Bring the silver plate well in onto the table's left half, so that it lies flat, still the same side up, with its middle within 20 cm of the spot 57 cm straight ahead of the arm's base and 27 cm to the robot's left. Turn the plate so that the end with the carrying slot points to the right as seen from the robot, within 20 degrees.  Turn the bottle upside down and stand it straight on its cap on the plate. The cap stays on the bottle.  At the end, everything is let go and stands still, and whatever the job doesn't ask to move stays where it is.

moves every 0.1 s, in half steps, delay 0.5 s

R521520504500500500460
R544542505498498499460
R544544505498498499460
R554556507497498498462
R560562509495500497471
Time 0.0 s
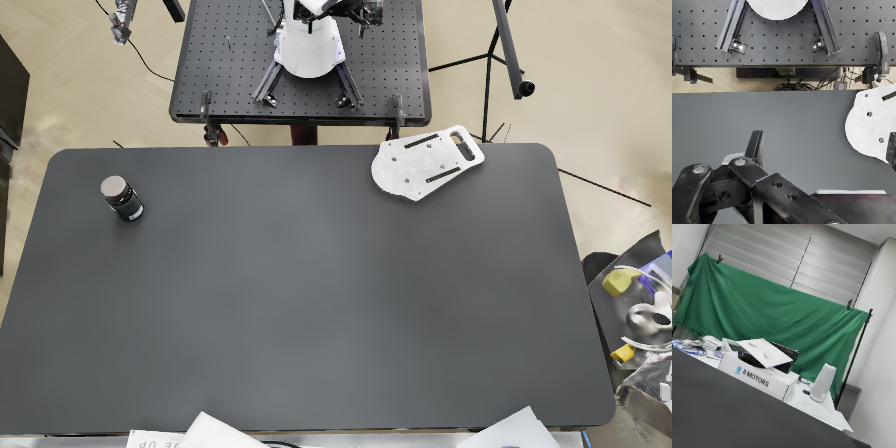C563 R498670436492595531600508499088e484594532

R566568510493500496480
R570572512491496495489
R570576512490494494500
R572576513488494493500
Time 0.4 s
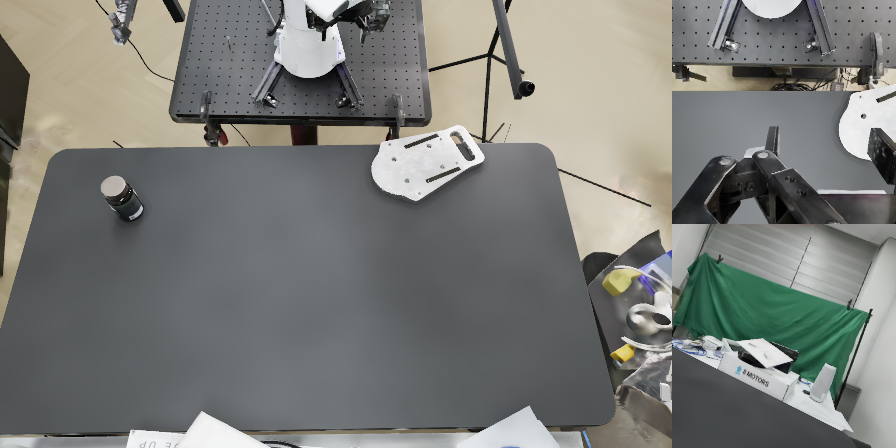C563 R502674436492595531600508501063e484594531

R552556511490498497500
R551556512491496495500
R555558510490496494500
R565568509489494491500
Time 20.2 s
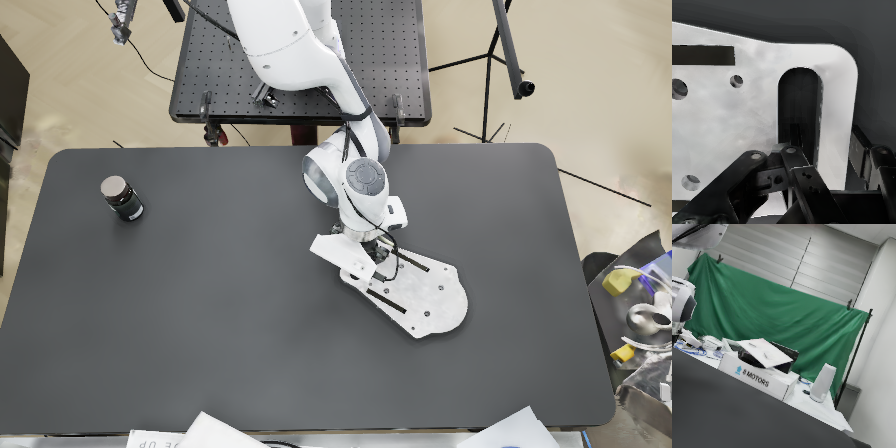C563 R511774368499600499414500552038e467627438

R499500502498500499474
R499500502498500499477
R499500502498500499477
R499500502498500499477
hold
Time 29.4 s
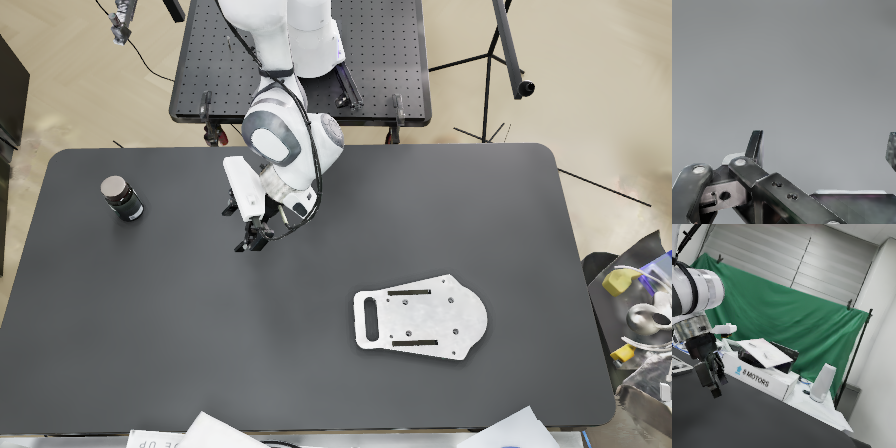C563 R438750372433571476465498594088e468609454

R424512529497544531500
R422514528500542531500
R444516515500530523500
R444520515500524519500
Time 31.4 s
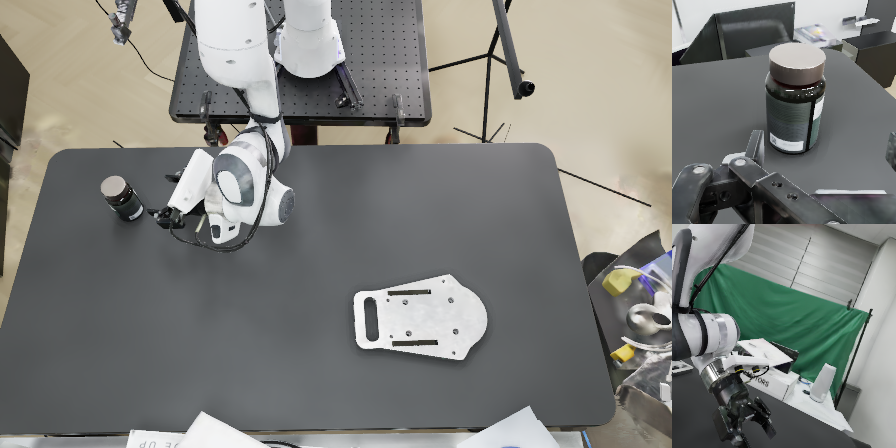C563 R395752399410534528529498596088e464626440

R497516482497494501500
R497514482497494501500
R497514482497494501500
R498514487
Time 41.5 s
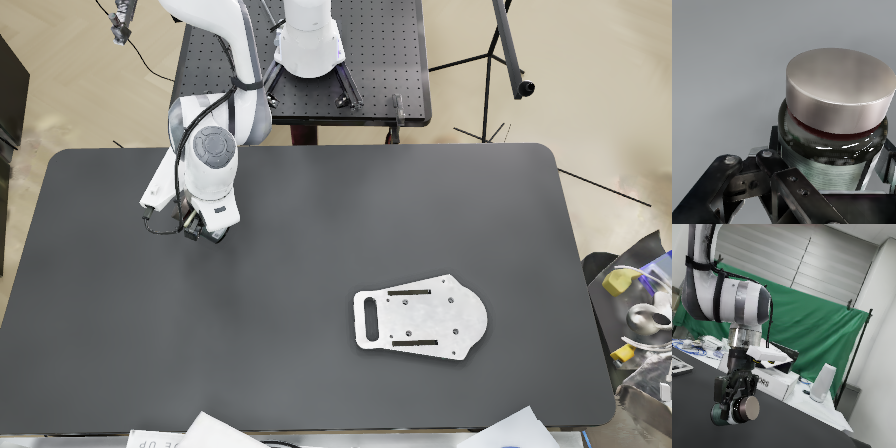C563 R426756382476597508530499596063e451611460

R589518442479496445490e423552503
R564514448482498456490e439546500
R563522447484498465490
R560524443485498470490
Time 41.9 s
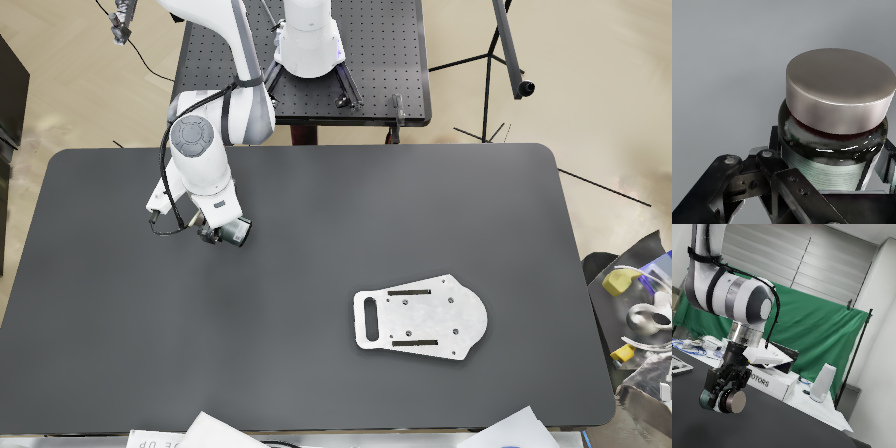C563 R438756379497600503529498596063e447611463

R560522440485498475490
R550518441486498477490
R534520448489498484490
R520520451491498488490
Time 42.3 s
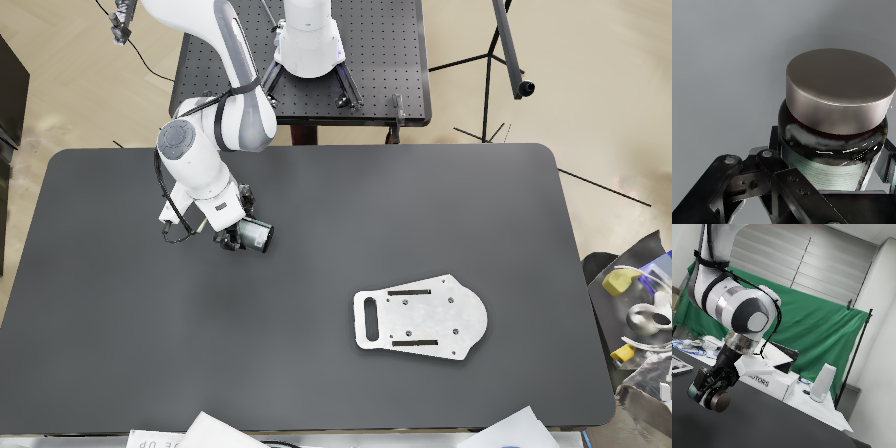C563 R451760375521598497529497596063e438617463

R511520455492498490490
R507518458492498493490
R502516459491498495490
R500514462492498498490
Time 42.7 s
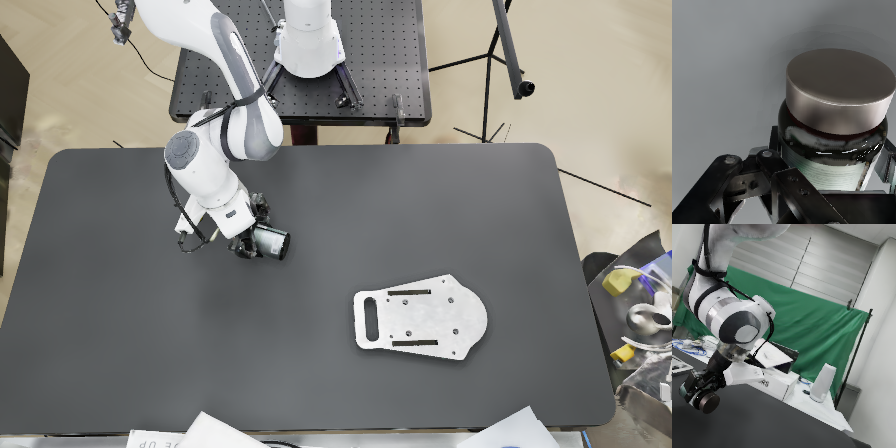C563 R460765373529595494528497596063e435622460

R497514463492496498490
R497512463492496498490
R496512465492496498490
R493506465494496499490
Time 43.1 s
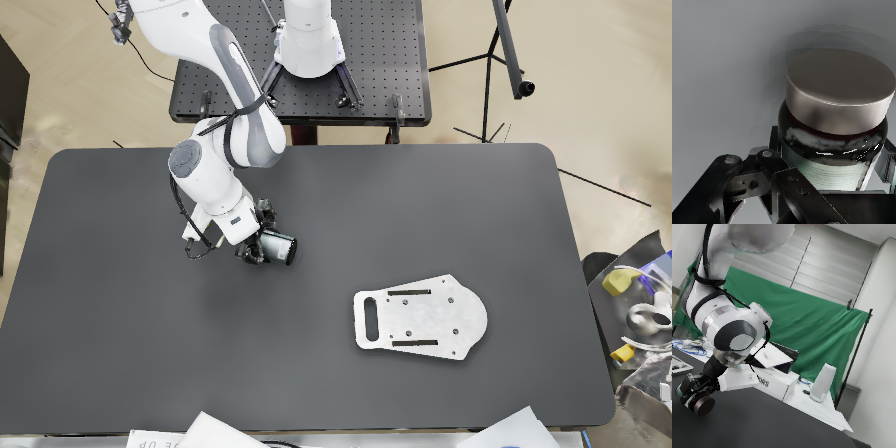C563 R462768371532594494529497596063e433626458

R492502467494496499490
R489498468493496500490
R490498470494498499490
R490498470494498499490
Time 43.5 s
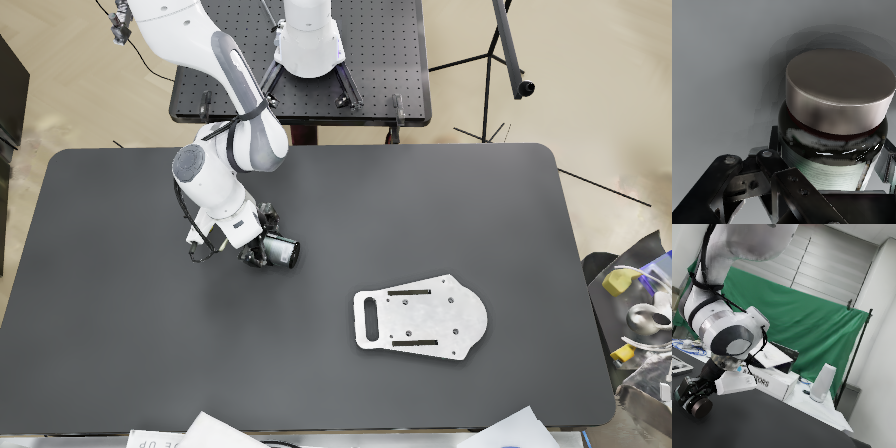C563 R464771371533594493529497596063e432628457

R490498470494498499490
R491500473494498499490
R495500481
R499500490
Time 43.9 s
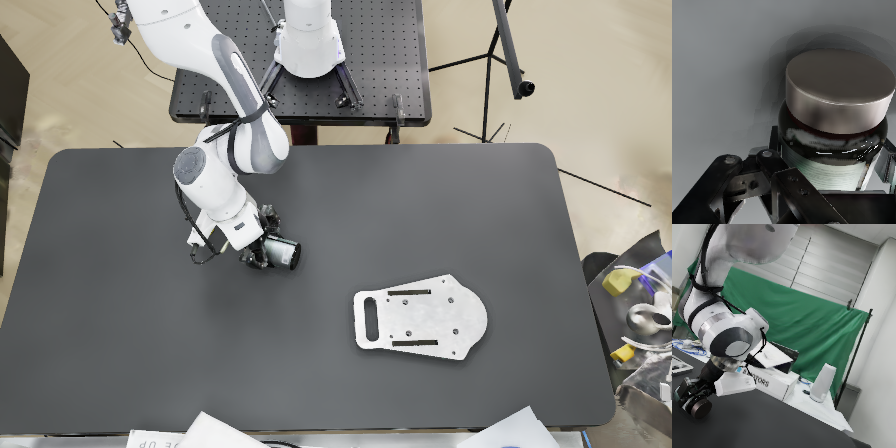C563 R464772370533594493529497596063e432629456

R502500497
hold
hold
hold
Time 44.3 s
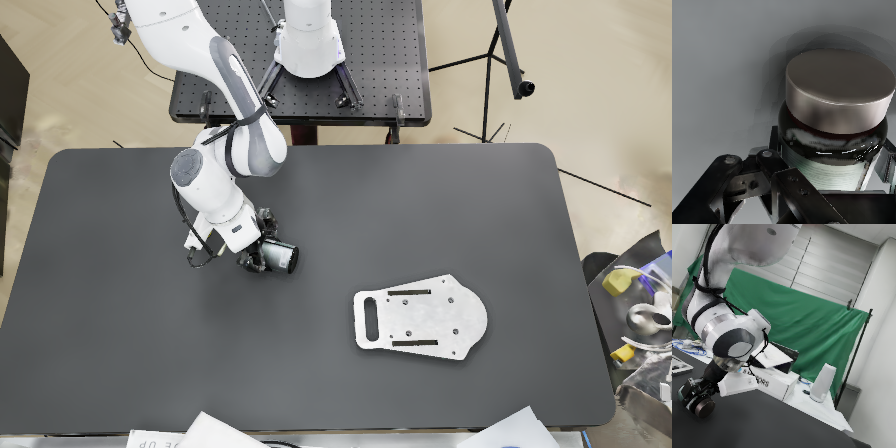C563 R463772367533594491528499596063e432630456

hold
hold
hold
hold
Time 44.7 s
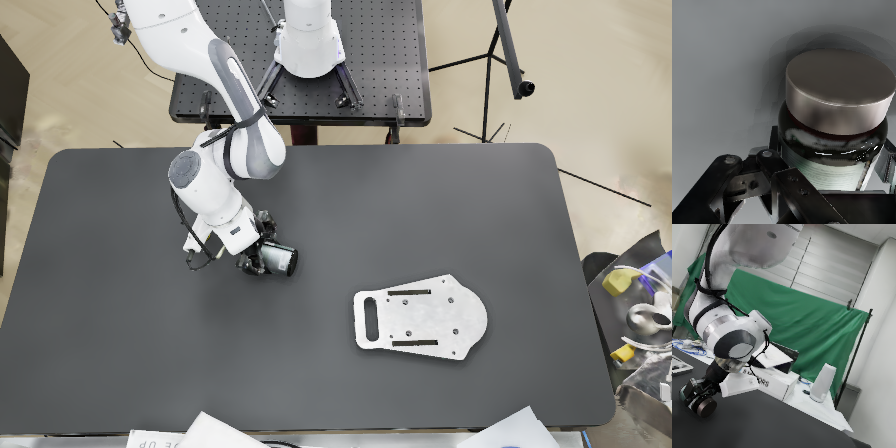C563 R462772366534594490527500596063e432630455

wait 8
R501500503502500501519
R501500503502500501519
R501500503502500501519
R499498502502500501513
R497498501500500500505
R496498500
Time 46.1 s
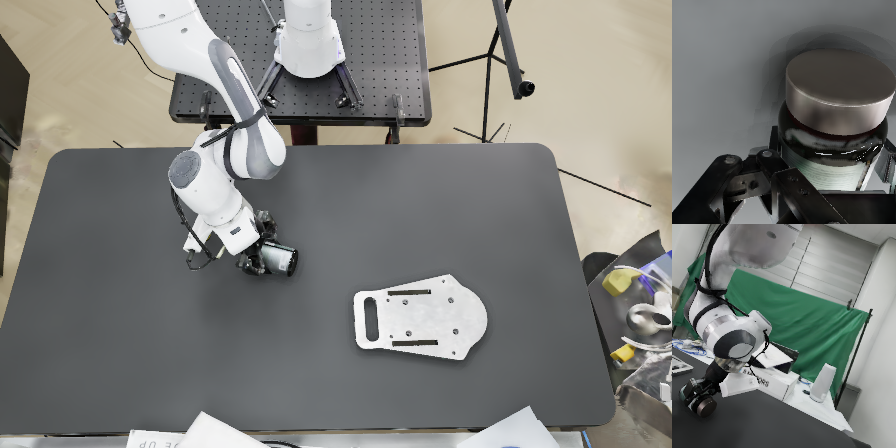C563 R463772366534594490528500596063e432630455

R496498500
R496498500
R496498500
R496498500
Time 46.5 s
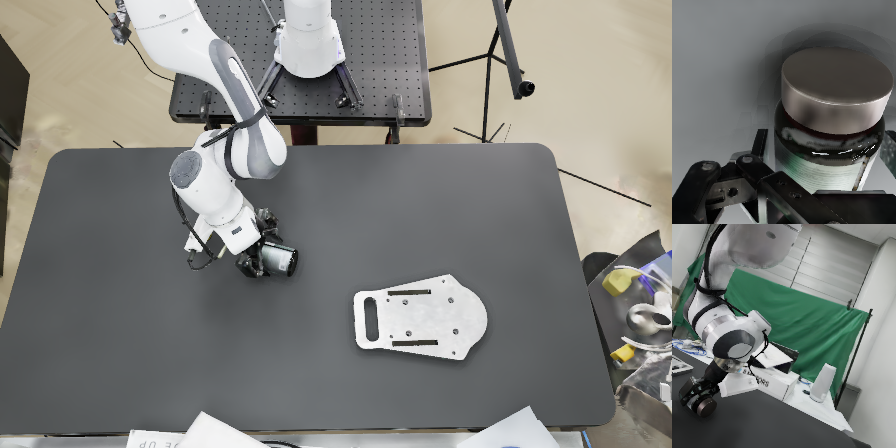C563 R463772367534594491527500596082e432630455

R496498500
R496498500
R496498500503500514500
R498498499507500527500
R500498500512500542500
R507496497514500553500
R509490494516500559500
R504488493515500560500
R499492497516502559500
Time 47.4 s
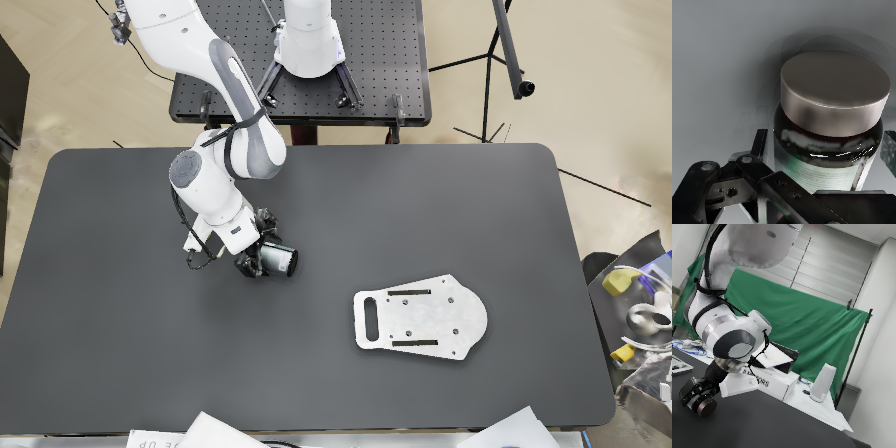C563 R462772367532594491527500596083e434629454

R493496500517502560500
R489500503517502560500
R487504502517502560500
R490508501511502544500
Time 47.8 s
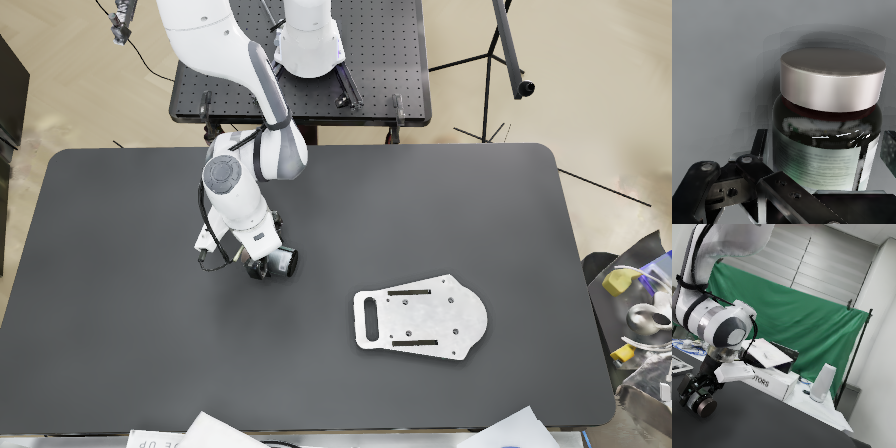C563 R463773367510599498527499596083e449624447

R491510499507502527500
R487516499502502515500
R483518501504502509500
R485520502502502508500
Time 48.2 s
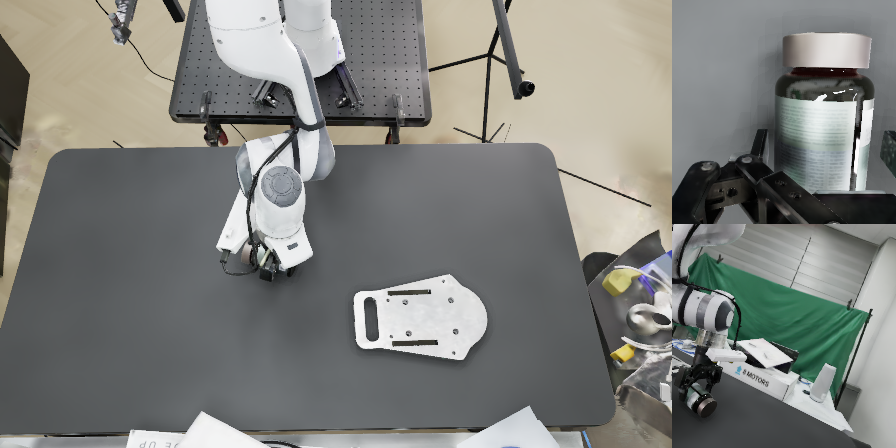C563 R463771366482598506526499596083e467621443

R491522504503500507500
R497522501
R502518501
R504510498
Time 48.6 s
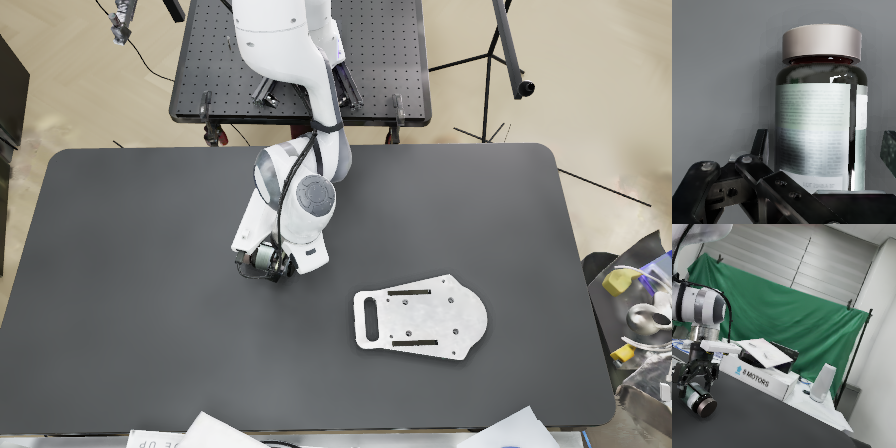C563 R464769366470595508527500596083e474621441

R504504498
R504498498
R504494500
R503496502
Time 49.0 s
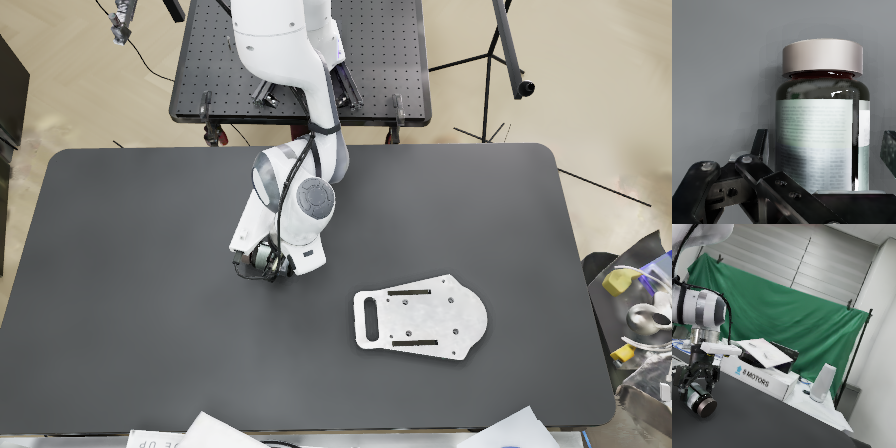C563 R462771367467594509527500596083e474622440

R503496502
R501496503
R501496503
R499496502
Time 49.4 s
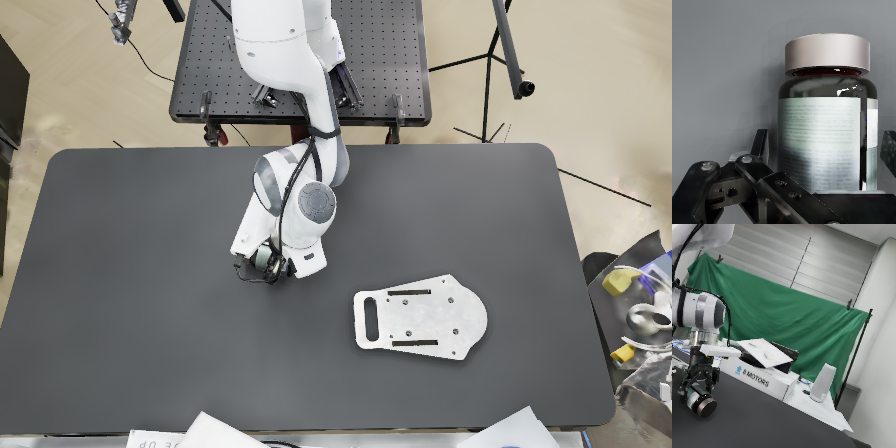C563 R462772366467594510527500596083e474624439

R499496502
R499496502
R499496502
R499496502
R499496502
R499496502
R501496503
R500498504
R500500504
R500500504
R500500504
R500500504500500500460
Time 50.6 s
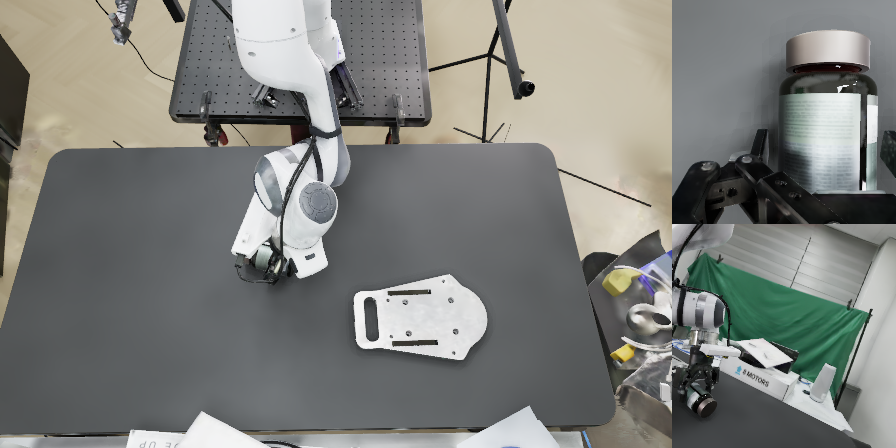C563 R462772366467594510527500596083e474624439

R501500503500500500460
R501500503500500500460
R502500501498500499460
R502500501498500499460
R500500500498500499460
